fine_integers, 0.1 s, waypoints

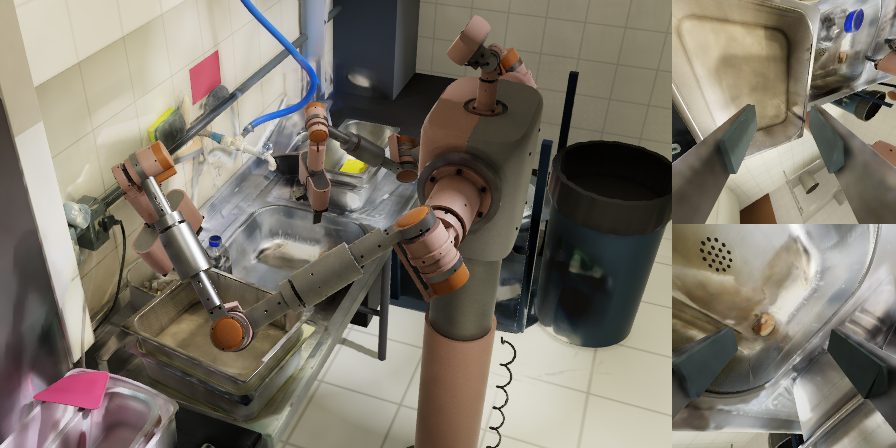R 474 -172 74, 18 -24 -95, 65 -70 30, 78. L 476 408 293, -15 -41 -90, -13 -89 43, 45. Camera -251 1455 1240, 31 -77 -56, -93 -37 0
47382,-17190,7437,26479,10288,1188,7777,47609,40806,29279,26884,-2162,-1624,4520

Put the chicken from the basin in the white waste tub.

46430,-17632,-165,23715,15471,-1438,7763,47631,41135,29023,26919,-2283,-1794,4530
